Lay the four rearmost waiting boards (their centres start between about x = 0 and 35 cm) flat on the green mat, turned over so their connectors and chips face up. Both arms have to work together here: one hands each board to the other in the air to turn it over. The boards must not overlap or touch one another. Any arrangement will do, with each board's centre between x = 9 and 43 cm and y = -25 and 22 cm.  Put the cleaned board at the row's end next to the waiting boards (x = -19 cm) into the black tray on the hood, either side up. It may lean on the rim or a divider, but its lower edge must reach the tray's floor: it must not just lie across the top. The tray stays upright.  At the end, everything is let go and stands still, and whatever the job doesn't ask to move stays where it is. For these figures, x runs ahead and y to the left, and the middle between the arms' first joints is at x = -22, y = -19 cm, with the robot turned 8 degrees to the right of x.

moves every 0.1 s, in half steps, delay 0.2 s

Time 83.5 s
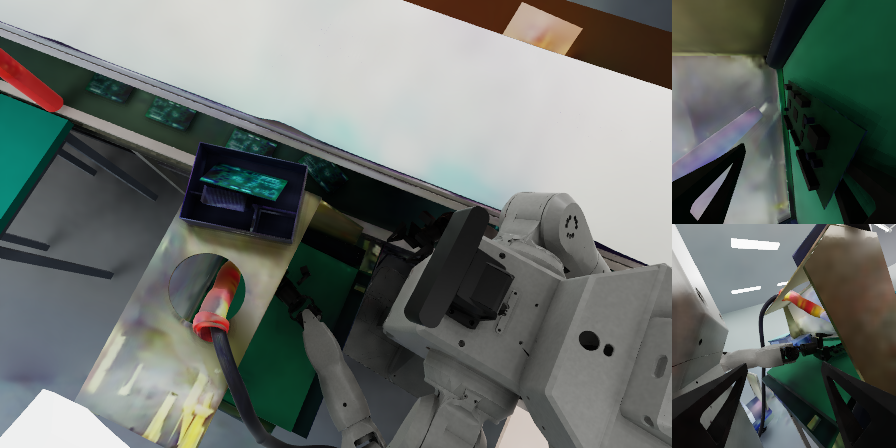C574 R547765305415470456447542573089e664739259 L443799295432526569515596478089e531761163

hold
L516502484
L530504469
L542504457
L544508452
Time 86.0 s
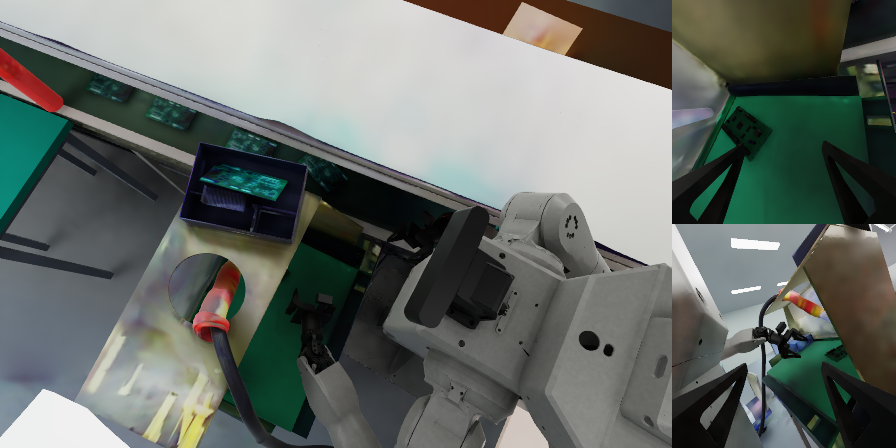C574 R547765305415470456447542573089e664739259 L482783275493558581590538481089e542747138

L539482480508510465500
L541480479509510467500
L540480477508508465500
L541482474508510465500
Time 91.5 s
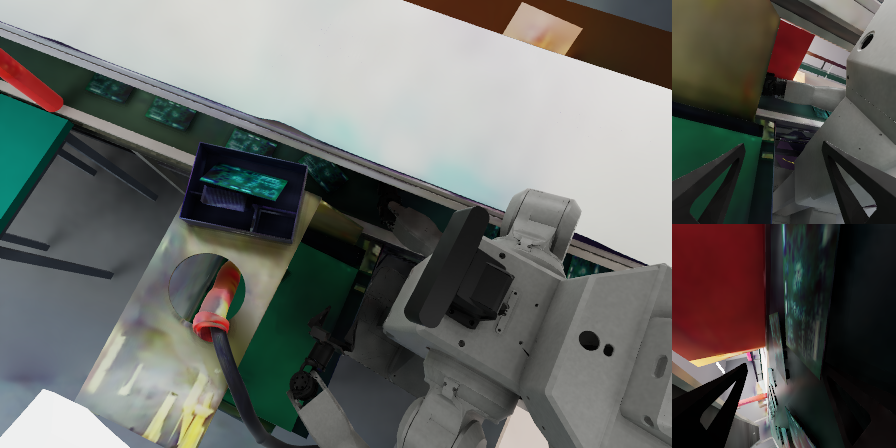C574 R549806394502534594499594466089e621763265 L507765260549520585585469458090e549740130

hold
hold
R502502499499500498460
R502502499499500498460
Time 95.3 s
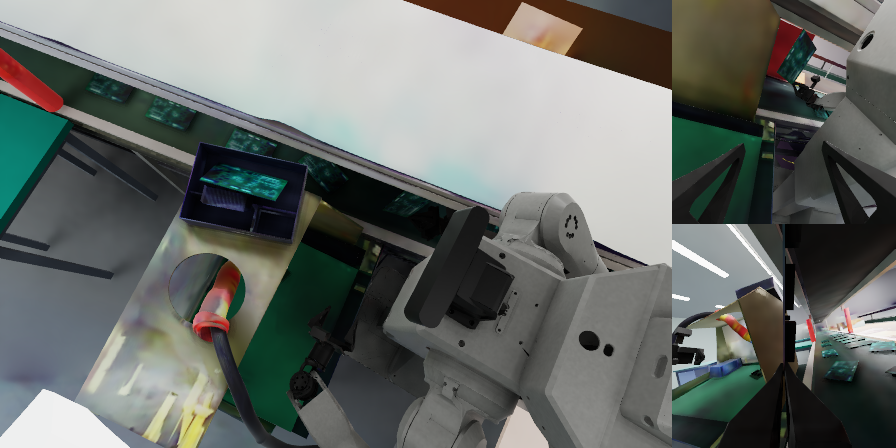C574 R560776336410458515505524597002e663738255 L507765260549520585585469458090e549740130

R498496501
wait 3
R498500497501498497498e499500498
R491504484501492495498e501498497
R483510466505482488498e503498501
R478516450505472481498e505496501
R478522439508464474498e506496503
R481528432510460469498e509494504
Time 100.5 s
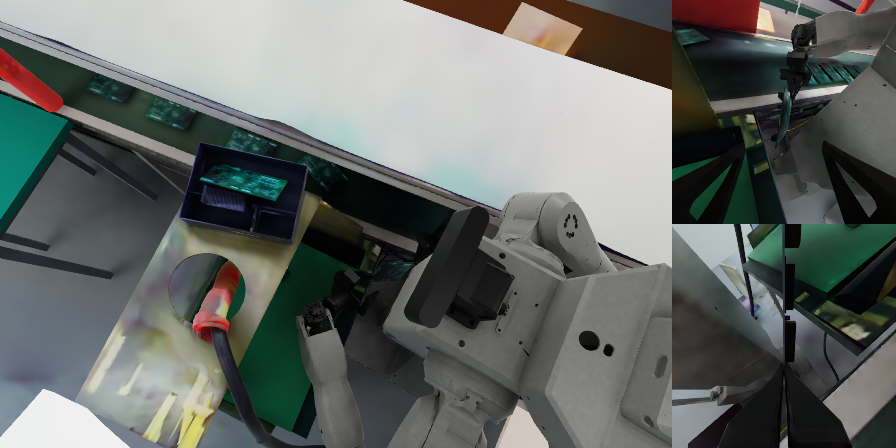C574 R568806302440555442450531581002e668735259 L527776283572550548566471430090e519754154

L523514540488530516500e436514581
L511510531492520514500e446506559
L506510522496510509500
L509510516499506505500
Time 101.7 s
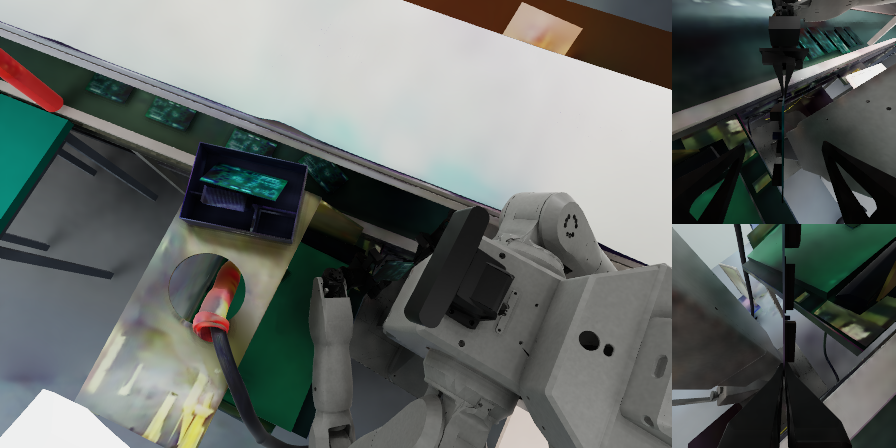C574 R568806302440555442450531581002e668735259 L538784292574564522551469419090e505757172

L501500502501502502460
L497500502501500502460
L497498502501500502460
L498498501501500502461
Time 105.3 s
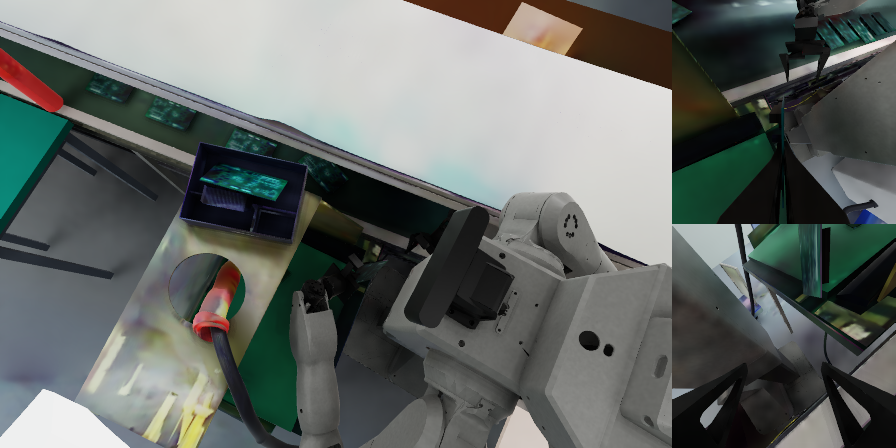C574 R569806302440555442450531581089e668735259 L517774288559573535563484424002e498750163

L442494492510488529498
L439492494515486533498
L431492493516486535498
L438494497515488533498
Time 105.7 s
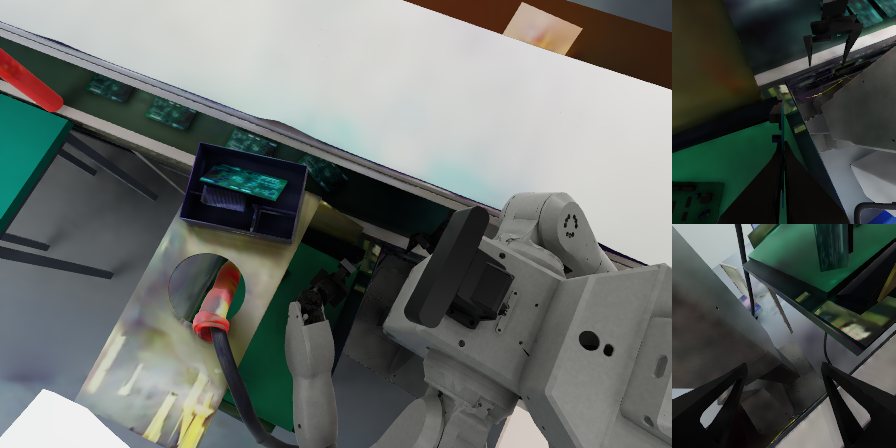C574 R569806302440555442450531581089e668735259 L505773286541580544571502430002e497746156

L445494497514490531498
L442492499516488535498
L440490500517488534498
L441496497515490533498
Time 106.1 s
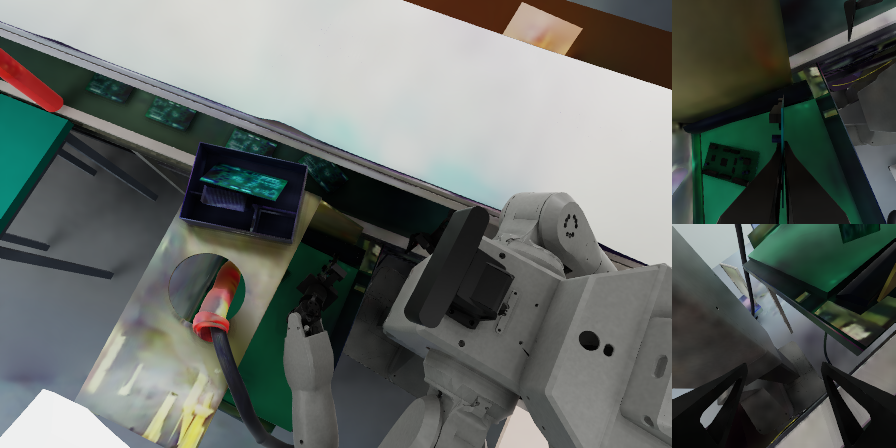C574 R569806302440555442450531581089e668735259 L492771287517581556574527439002e498742150

L439500494515490533498
L434506490516488535498
L432512486514486536498e530492471
L435522480510488533498
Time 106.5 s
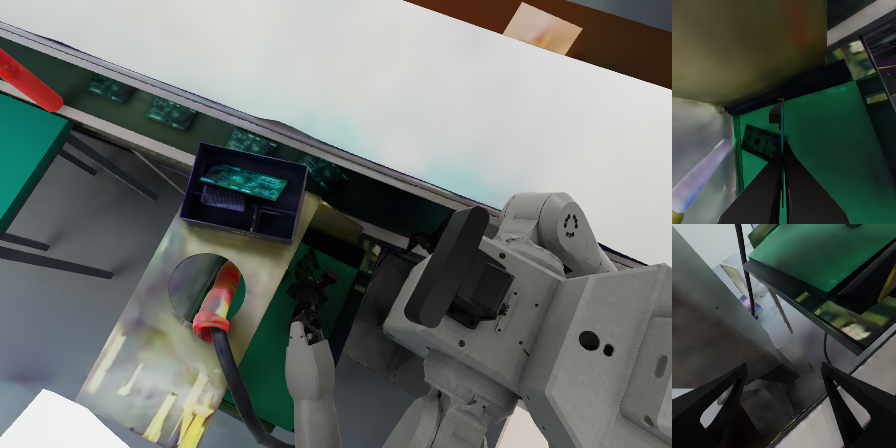C574 R569806302440555442450531581089e668735259 L479770287493575566570551449002e501740144

L433526476509488532498
L455520482505492520498
L453520479505492520498
L440518480509492527498
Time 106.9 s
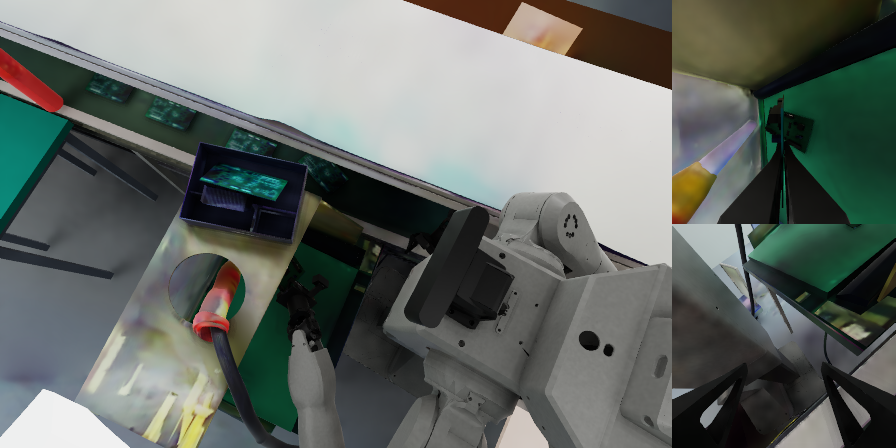C574 R569806302440555442450531581089e668735259 L466773284472566570561569460002e506738139

L447514480508494526498
L452526473503494521498
L444526470504494528498
L447520473506494527498
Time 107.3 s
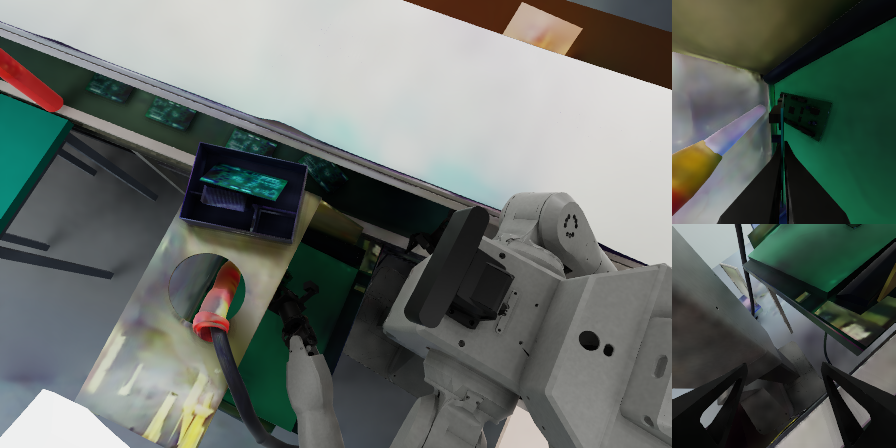C574 R569806302440555442450531581089e668735259 L456777280459557571551579466002e508737136

L448524470505496525498
L446530467505496525498
L446530467505496525498e519506496
L448534463504498523498
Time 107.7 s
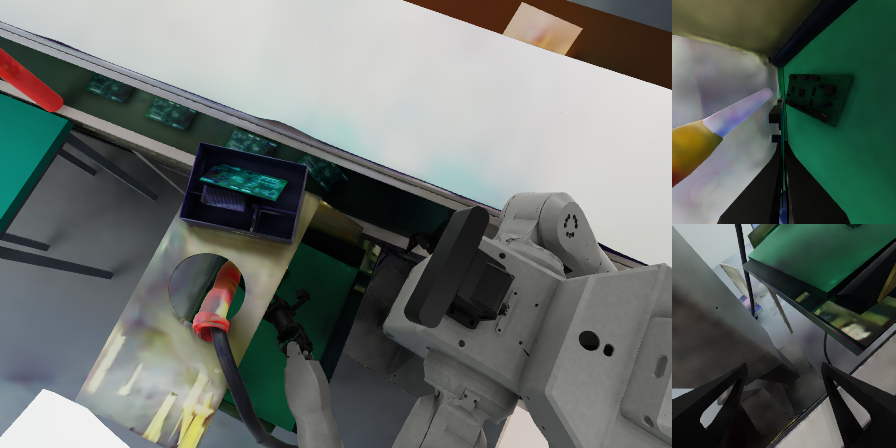C574 R569806302440555442450531581089e668735259 L446781275448546572538588472002e511736134

L453538463506498522498
L460540463504500519498
L472526475501500513498
L478518478502500511498
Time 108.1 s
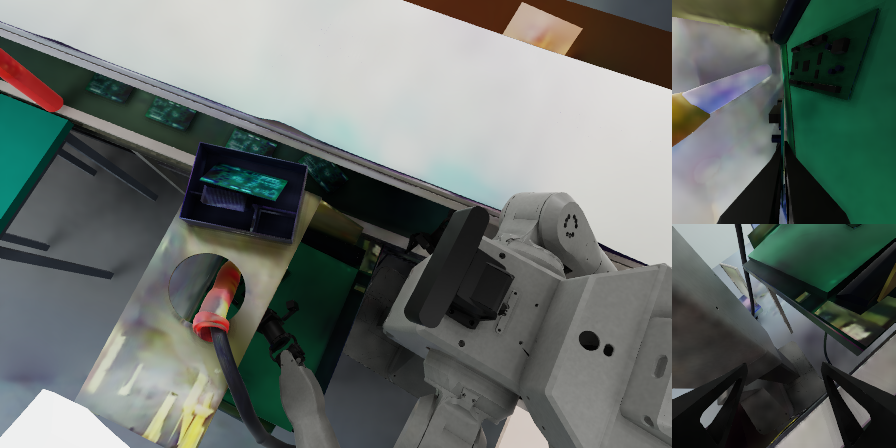C574 R569806302440555442450531581089e668735259 L436788267440535572525594476002e513737134

L481512483504500511498
L483516482502500508498
L487518482500500507498
L489510485501500506498
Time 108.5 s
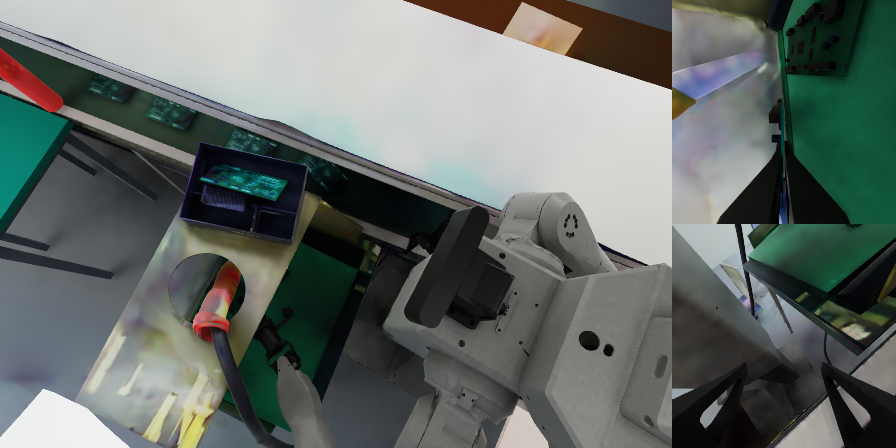C574 R569806302440555442450531581089e668735259 L432793263438530572519595477002e514737134

L490506490501502506498
L492504493501502506498
L492502493501500506498
L493504495501500506498
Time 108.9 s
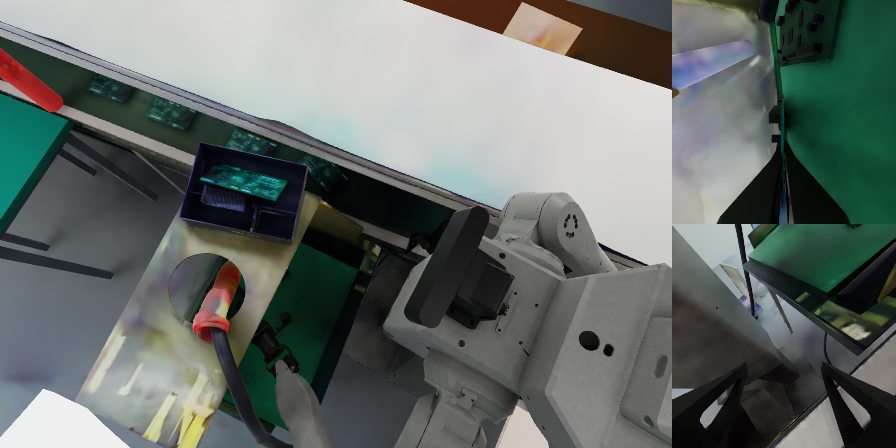C574 R569806302440555442450531581089e668735259 L430797259437529572517596476002e514737134

L492504493501502506498
L495502496
hold
hold
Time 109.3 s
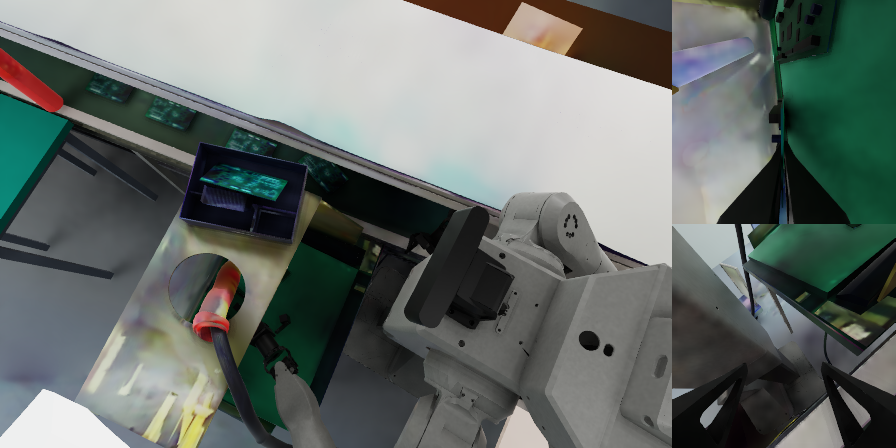C574 R569806302440555442450531581089e668735259 L429798258437527573515596477002e515738134

hold
hold
L497498499501500502540
L498498501501500502540
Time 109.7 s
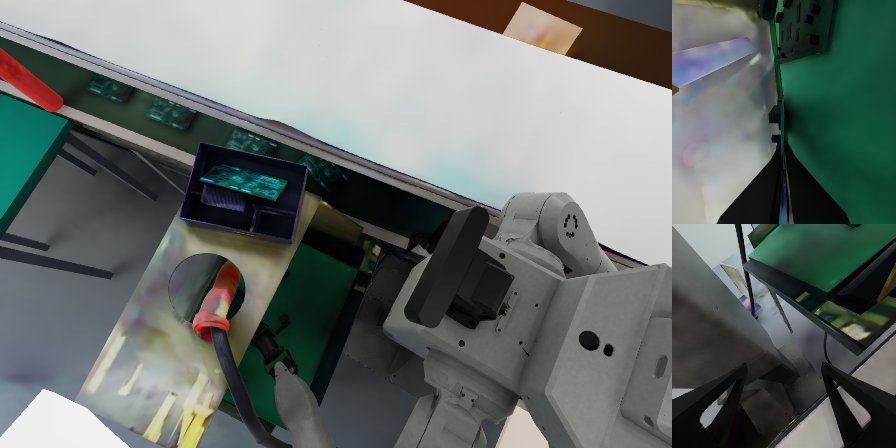C574 R569806302440555442450531581089e668735259 L428798258437527573514596477002e515738134

L498498501500500500540
L501498502500500500540
L500498500500500500540
L500500500500500500530
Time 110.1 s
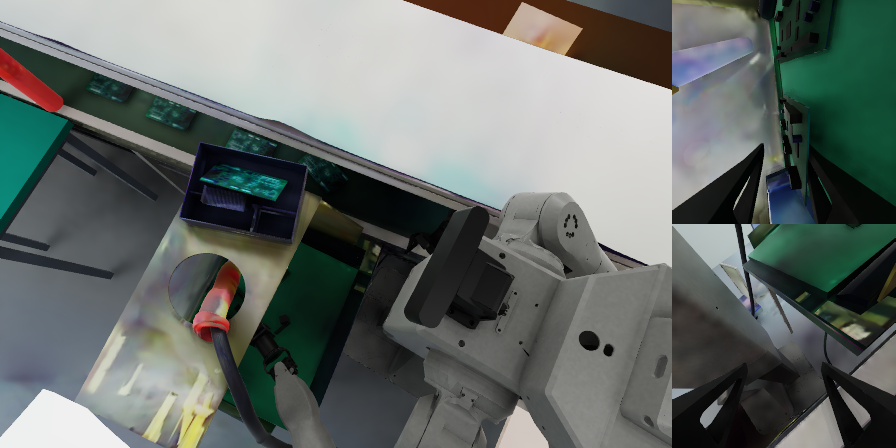C574 R569806302440555442450531581089e668735259 L428798258437526573514596477053e515738134

L500500500500500500514
hold
hold
hold
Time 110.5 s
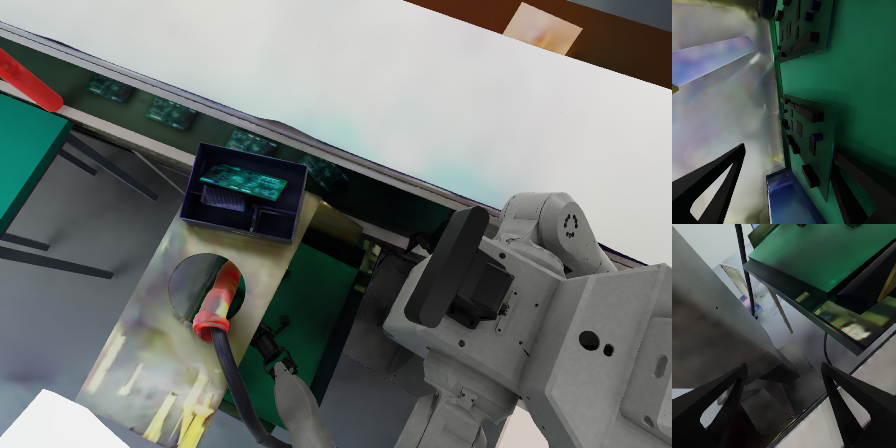C574 R569806302440555442450531581089e668735259 L428798258437526573514596477089e515737134

hold
L513502483
L528502465
L541504455
L542506453
L533482462
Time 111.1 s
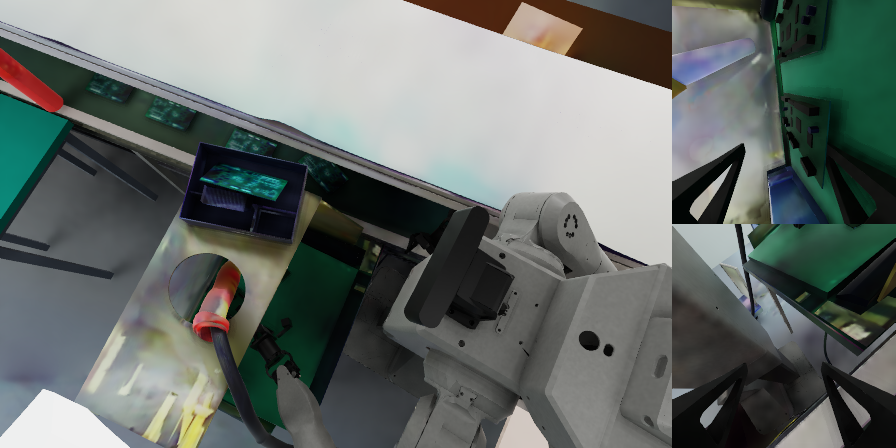C574 R569806302440555442450531581089e668735259 L431798255437526573513597477089e516735131

L525458472
L517426481
L511410487
L509444492
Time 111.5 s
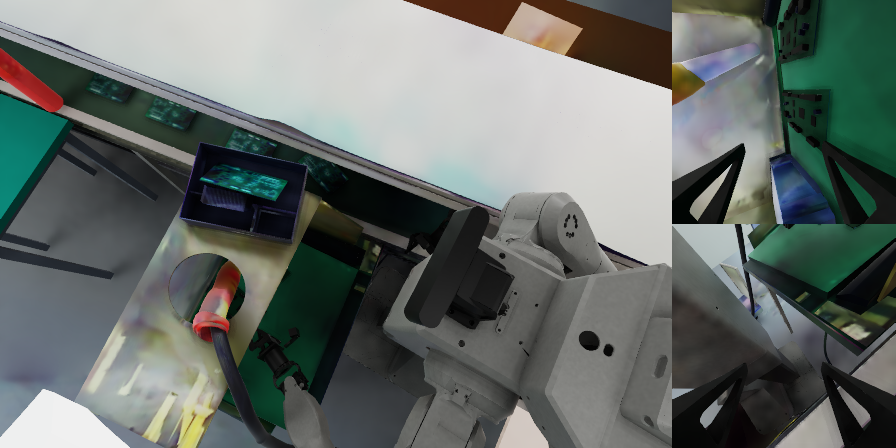C574 R569806302440555442450531581089e668735259 L437792248437526573514597478089e517727124

L510486497
L507512496
L510514497
L502508496
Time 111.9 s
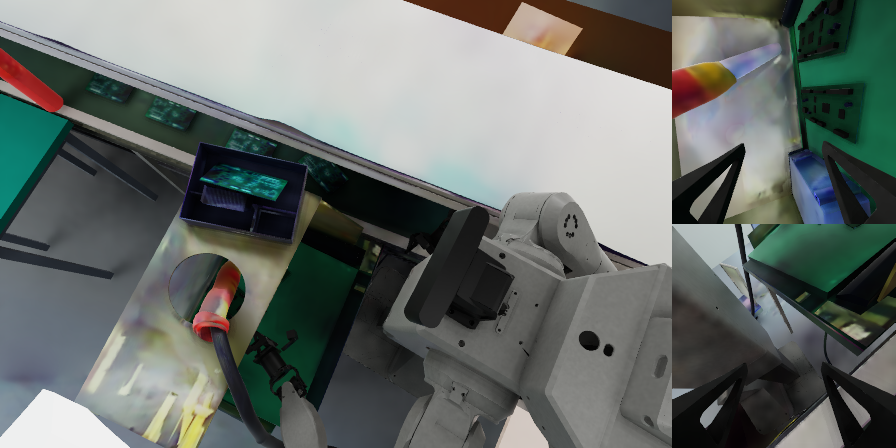C574 R569806302440555442450531581089e668735259 L437780248437524574512597478089e514719119

L501506497
L501504497
L502504499
Le507506500
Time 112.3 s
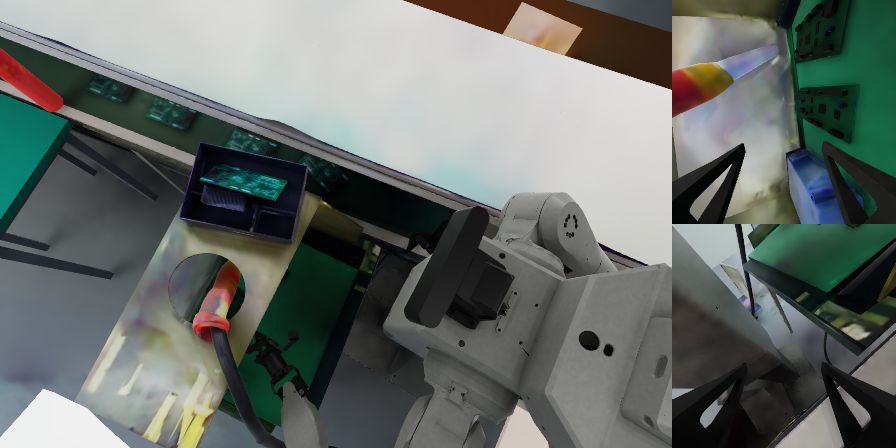C574 R569806302440555442450531581089e668735259 L437781247437525573512597478089e514719119

hold
hold
hold
L498496501
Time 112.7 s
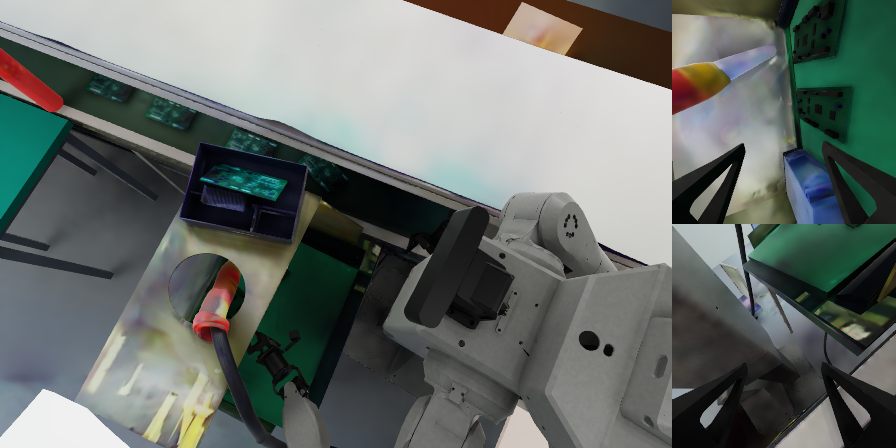C574 R569806302440555442450531581089e668735259 L438782247437526573514596478089e515720119

L498500501501498497500e504504502
L502508503500494488500e512512505
L510518510500490472500e523524508
L523530516503486457500e535536512
L540528525505486449500e544544516
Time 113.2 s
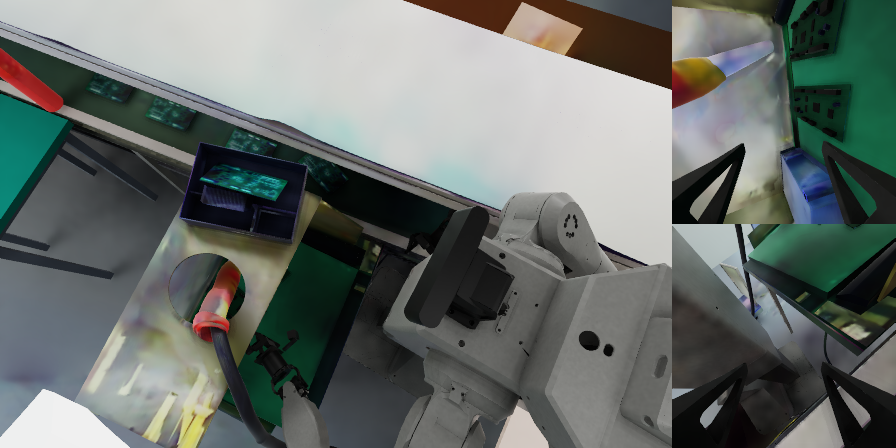C574 R569806302440555442450531581089e668735259 L437784246436531571520595476089e516721120

L555526531508488442500e550546519
L568520534511492438500e554546522
L580510539512496437500e556546525
L585498543514500441500e556544525
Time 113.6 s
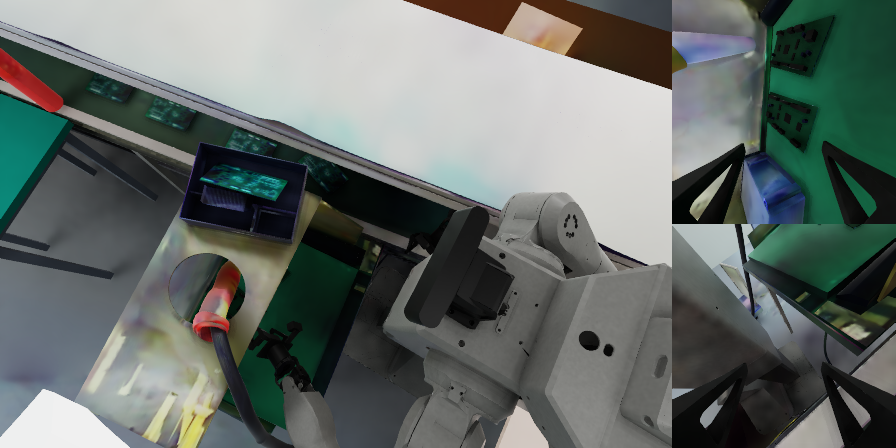C574 R569806302440555442450531581089e668735259 L444791250446553565557580482089e524729123

L584486541516504447500e552538525
L573480534514504457500e545530522
L557478527511504468500e535522517
L538486517508504482500e522514510
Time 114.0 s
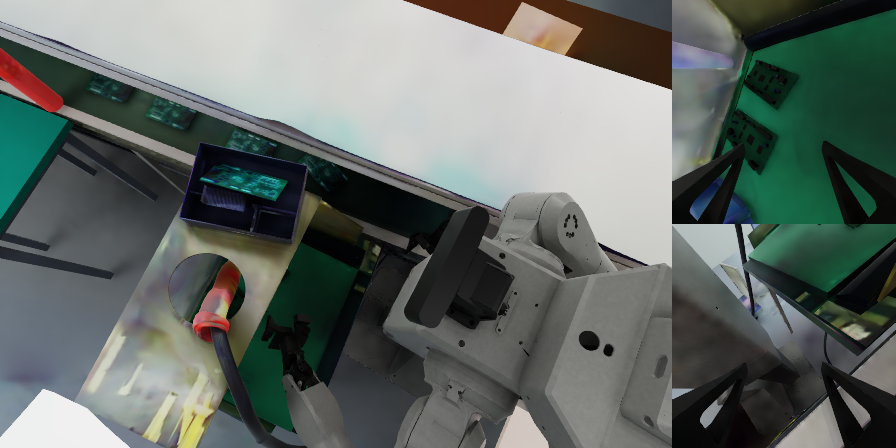C574 R569806302440555442450531581089e668735259 L460791257471565570584552486089e533737128

L516492507505502493500e512506505
L504496502
hold
hold
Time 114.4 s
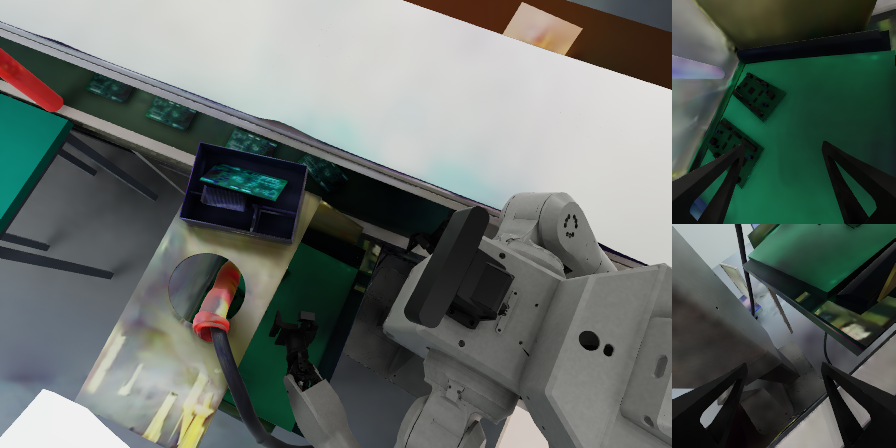C574 R569806302440555442450531581089e668735259 L466789260480565574589543487089e538739130

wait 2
L508498502501500497500e505502501
L523500503503502485500e516508507
L544500504504504470500e529516513
L564496507508506458500e542522520
L579488509513508451500e554526526
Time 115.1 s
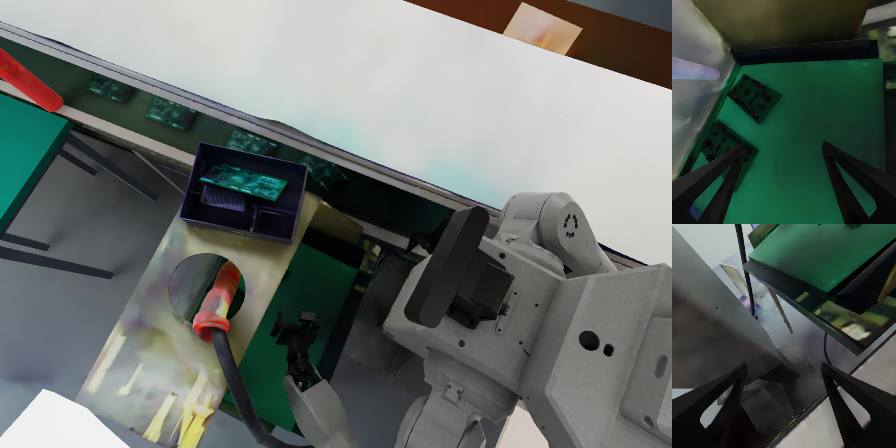C574 R569806302440555442450531581089e668735259 L470789260487565575592536485089e539740131

L591474510516510444500e562526531
L595458508520512442500e566526534
L594444506523516445500e567524535
L583434500526516450500e565522536
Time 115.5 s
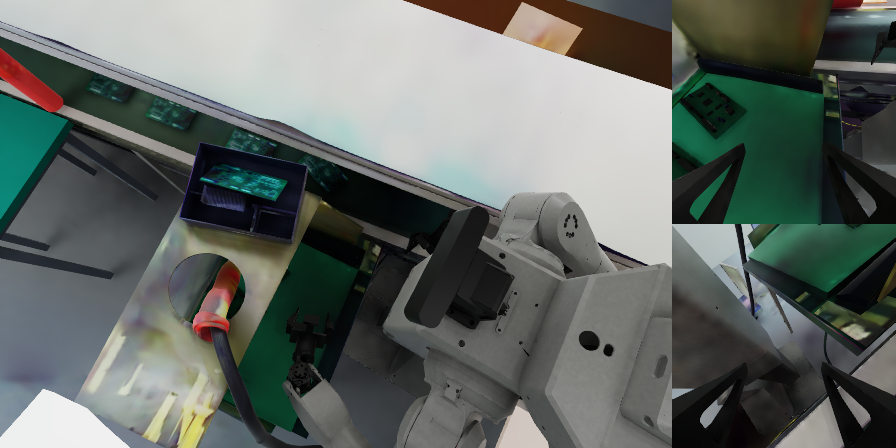C574 R569806302440555442450531581089e668735259 L486785261516557580598502479089e549745136

L571432496526514457500e560518535
L555436491524512465500e552514530
L541450490519510473500e539510524
L522470494512506484500e523506516
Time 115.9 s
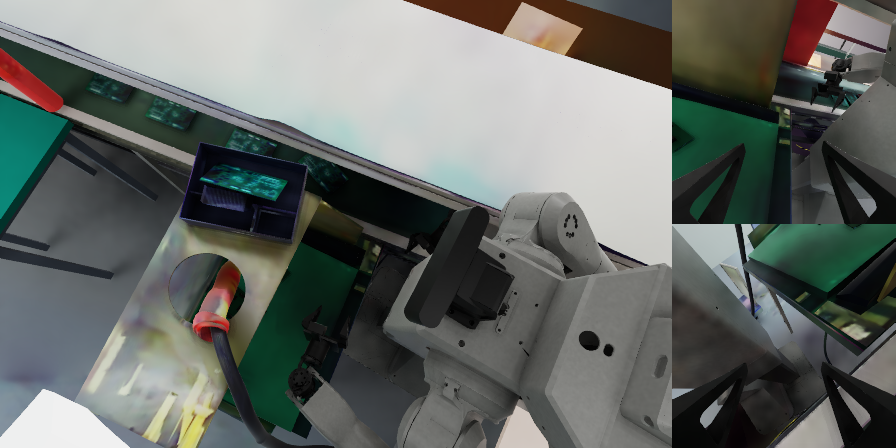C574 R569806302440555441450531581089e668735259 L503772261543532585590475464089e560749142

L508490498505502493500e511502507
hold
hold
hold
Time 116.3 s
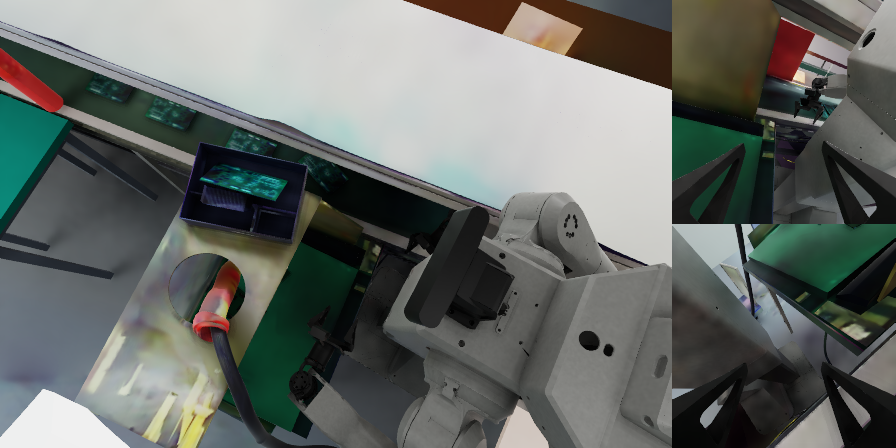C574 R569806302440555441450531581089e668735259 L507766260549521585585469458089e565750145

hold
R497498502501502502500e499500498
R482494506499506505500e496504500
R461488513498514513500e491508501
R444482523497520518500e487514501
R430476534495526524500e480520502
R415468540494530529500e474524503
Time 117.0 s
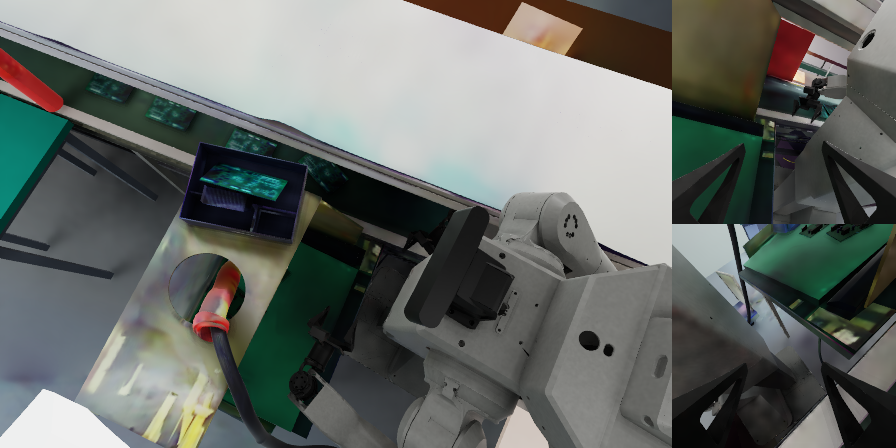C574 R564804304433551446454530584089e668736259 L507766260549521585585469458089e565750145

R409460550490536531500e470528501
R406454561489542532500e466530501
R407450575485546534500e464530502
R412446583481550534500e461532504
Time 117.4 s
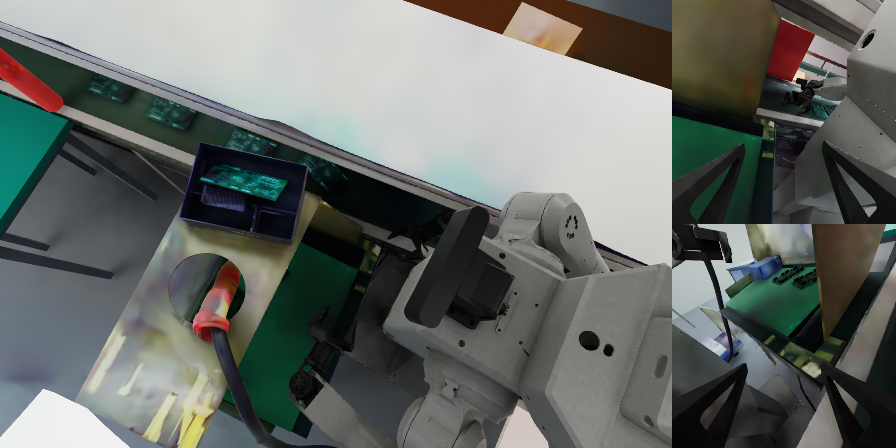C574 R548797314413532462470527592089e663740260 L507766260549521585585468458089e565750145

R419448596477554532500e459534505
R431452600472554532500e456534504
R442460608467554531500e453534506
R453472610463556528500e450534506
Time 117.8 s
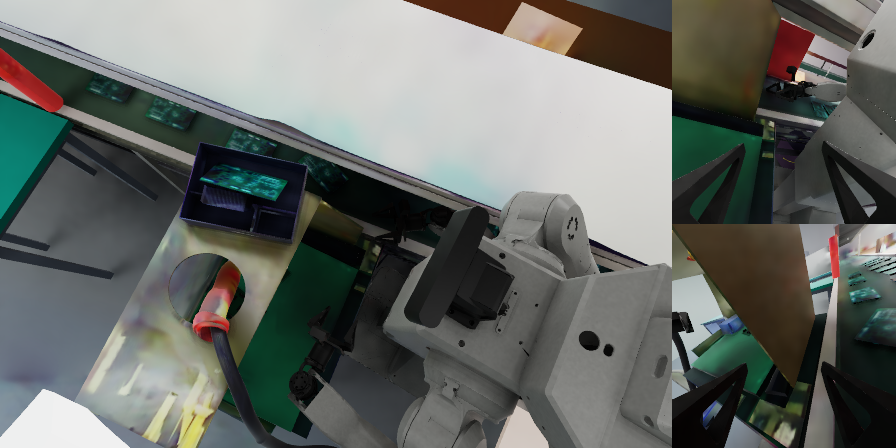C574 R531786332400507496499538593089e656746260 L507766260549521585585468458089e565750145

R463484607459554526500e450532506
R471498598453550523500e450530506
R476514590449548520500e451528508
R481526578450544517500e451526508
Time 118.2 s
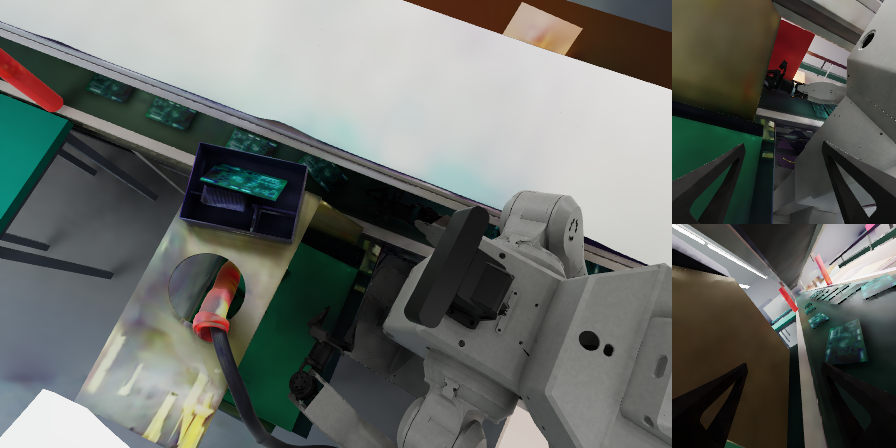C574 R524782355407492536523564573089e647752261 L507766260549521585585468458089e565750145

R479540563449538516500e451524508
R480548549446534515500e453522506
R476552535447528512500e456520507
R475552521450524510500e458518508
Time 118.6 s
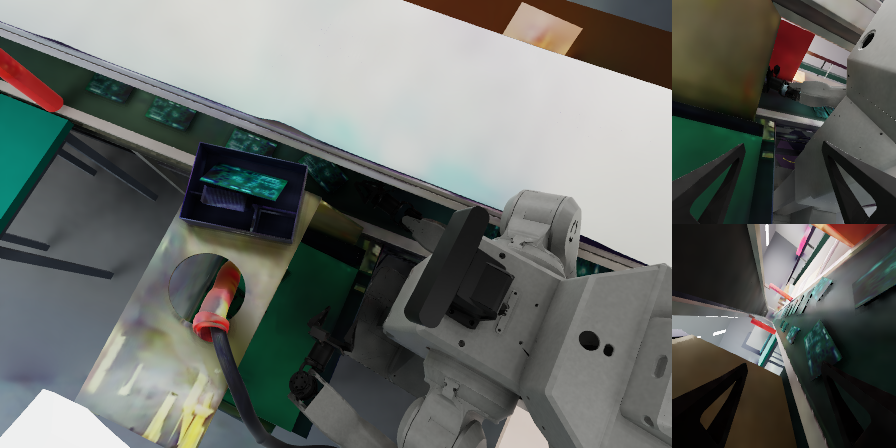C574 R521789371424502565532589534089e638757263 L507766260549521585585468458089e565750145

R474550511455520510500e462516506
R472546500458514508500e466514506
R472540495465510507500e471510505
R475530493472508507500e477508504
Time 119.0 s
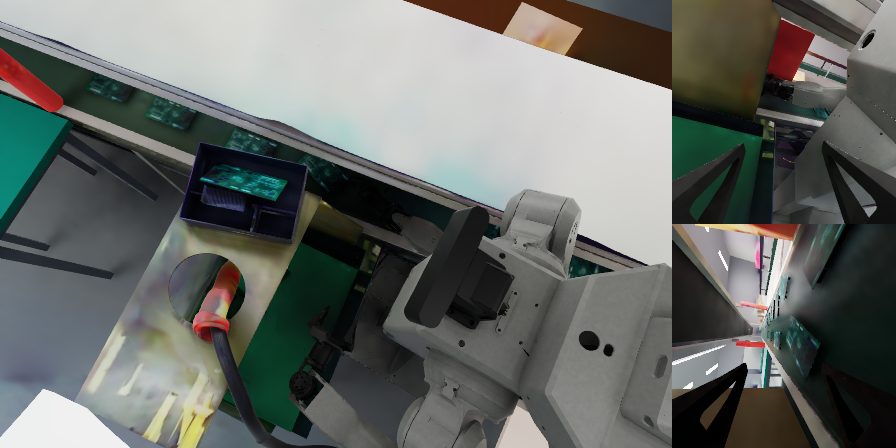C574 R517800374435522572528596495089e631760264 L507766260549521585585468458089e565750145

R483522494480506505500e483506503
R488512495488502503500e488504500
R494504497e495502499
hold
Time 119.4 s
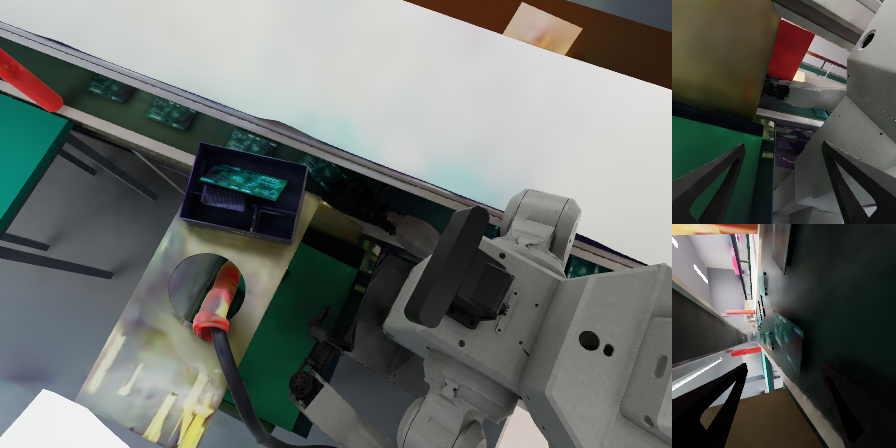C574 R513806373437533571523594476089e627762265 L507766260549521585585468458089e565750145

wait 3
R496500505e494502501
R486502515e483508510
R470502529e465514520
R457500541e453520530
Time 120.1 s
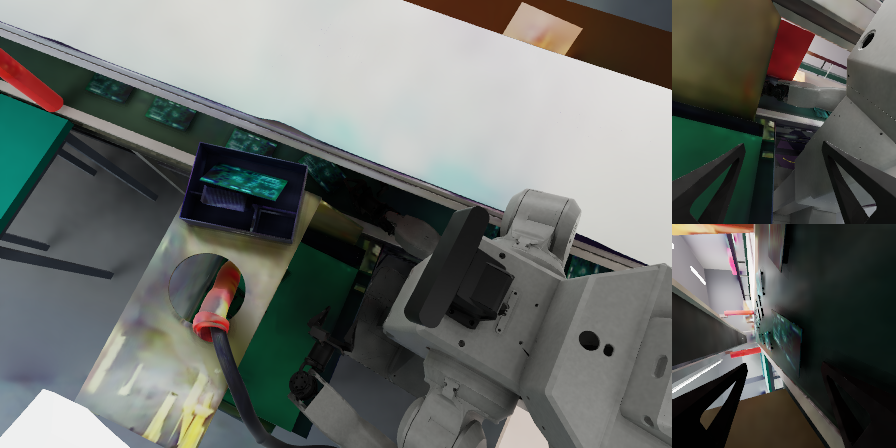C574 R512807373438534570523594474089e625762266 L507766260549521585585468458089e565750145

R451496551e445522537
R447494552e443520538
R451492547e447518536
R460492539e457512530
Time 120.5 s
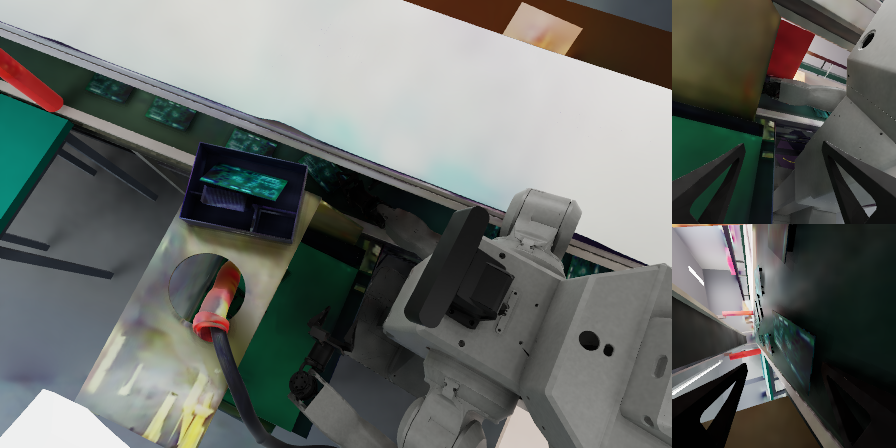C574 R504808381437535570523594473089e617766270 L507766260549521585585468458089e565750145

R476494526e472508519
R491496512e489504509
R500498504
hold
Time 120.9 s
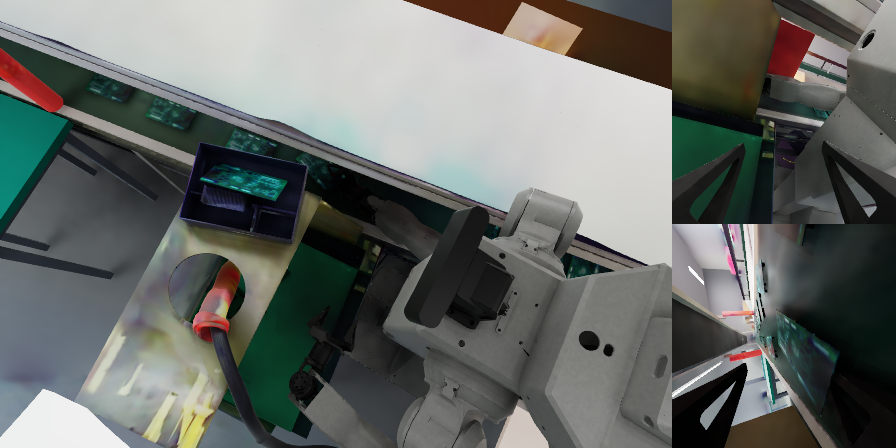C574 R497807387437534570522594474089e609768275 L507766260549521585585468458089e565750145

hold
hold
R501500502502500499460
R501500502502500499460
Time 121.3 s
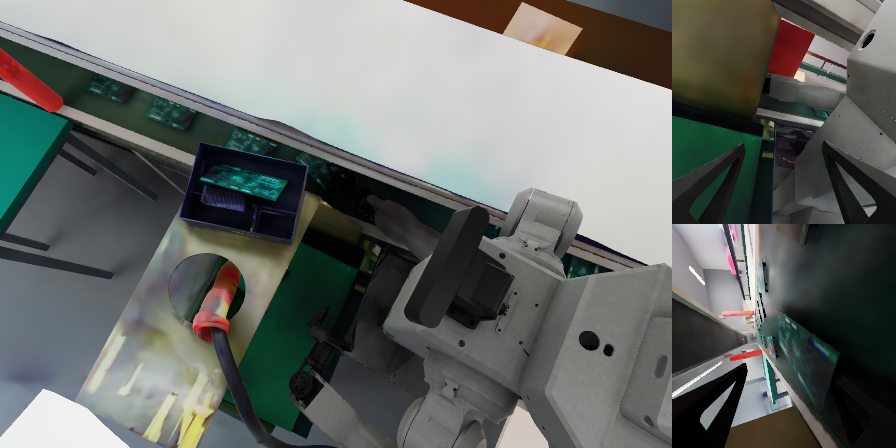C574 R497807387437534570522594474089e609768275 L507766260549521585585468458090e565750145

R500500500500500500460
R500500500500500500460
R500500500500500500461
R500500500500500500478
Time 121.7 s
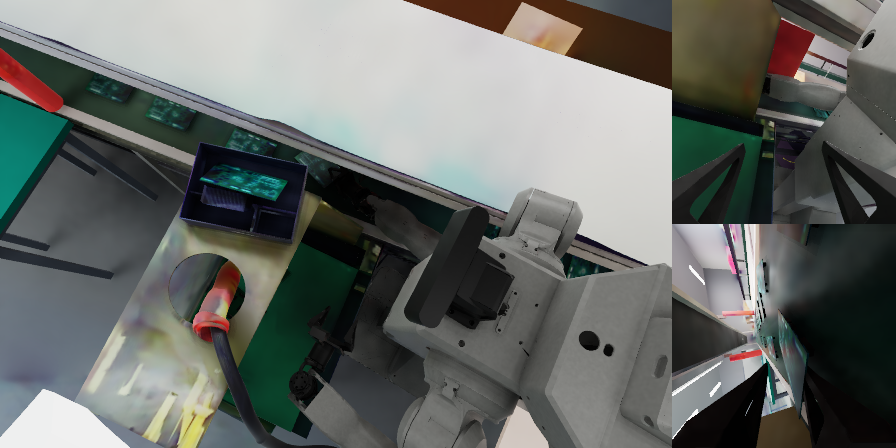C574 R497807387437534570522594474031e609768275 L507766260549521585585468458090e565750145

hold
R502508499
R502506499
R502506499
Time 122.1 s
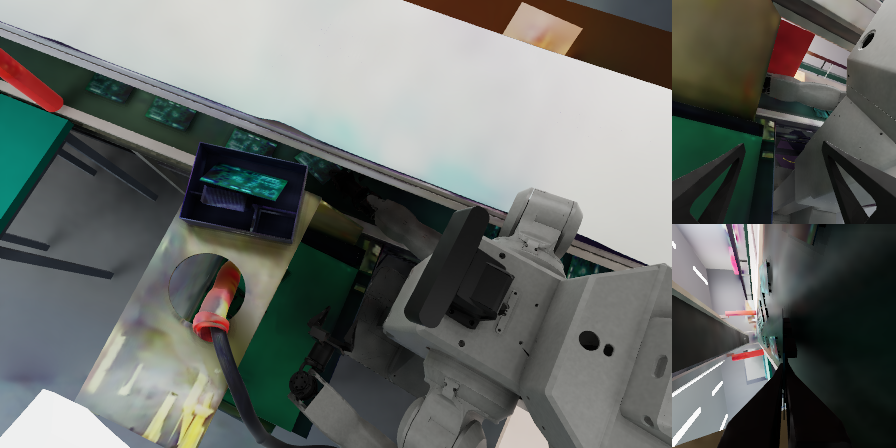C574 R497805388437533570521595475002e609768275 L507766260549521585585468458090e565750145

R502506499
R502506499
R502506499
R502504499
hold
R500504500
R502504499
R504502500e503500501
R510500501504500500498e508498498
R523496503512500500498e518496494
R539490503518502503498e531494489
R554482506524502505498e540492486
R563472505531502505498e547488485
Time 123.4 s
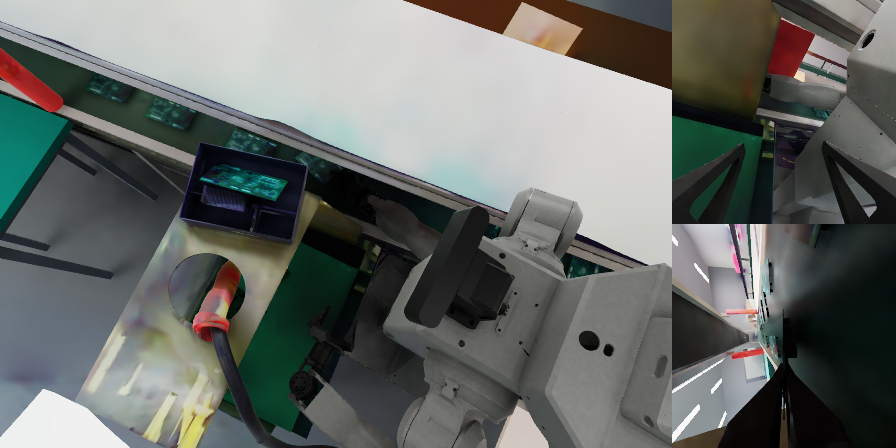C574 R498806387436531571522595478002e611768275 L507766260549521585585468458090e565750145

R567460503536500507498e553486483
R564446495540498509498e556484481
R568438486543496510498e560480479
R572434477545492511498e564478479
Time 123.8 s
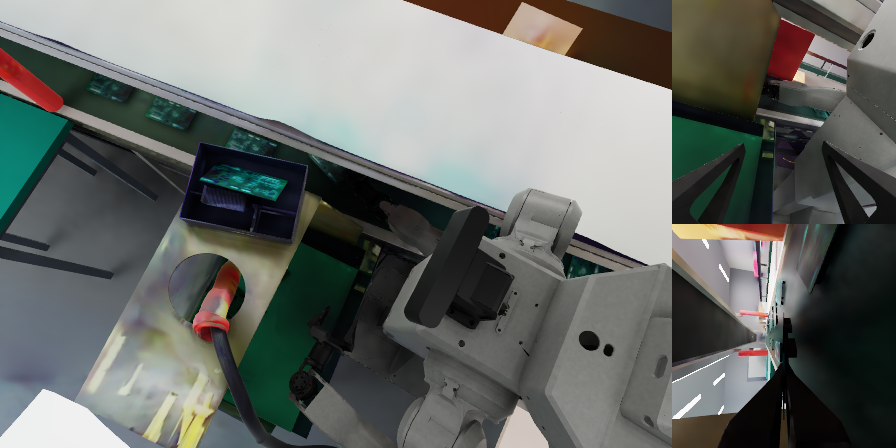C574 R511804387437516576521598496002e620765272 L507766260549521585585468458090e565750145

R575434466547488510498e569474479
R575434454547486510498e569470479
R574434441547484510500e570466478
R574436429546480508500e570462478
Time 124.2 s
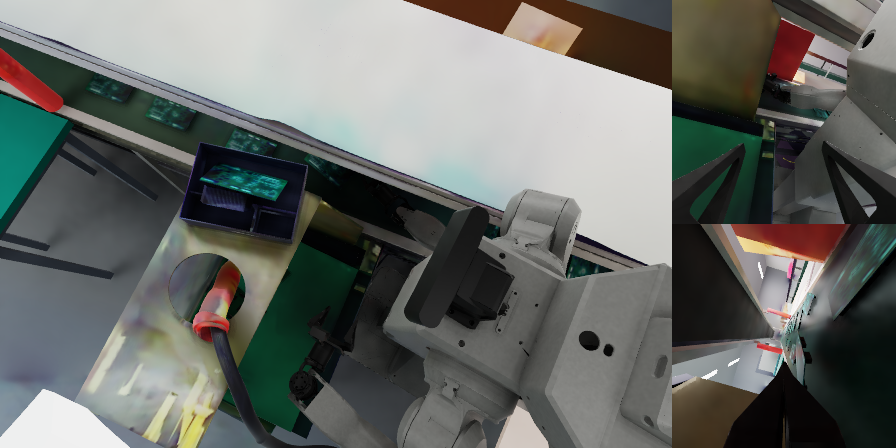C574 R525793383432490573514595527000e632761268 L507766260549521585585468458090e565750145

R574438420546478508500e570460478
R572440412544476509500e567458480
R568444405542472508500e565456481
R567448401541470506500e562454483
